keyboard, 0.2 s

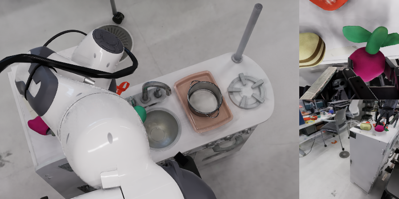R -255 1002 346, -50 84 -19, 30 -4 -95, 51. Camera 1054, 0 93 38, 100 0 0

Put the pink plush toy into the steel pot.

> d34 r35 w15 i1 l3 x41
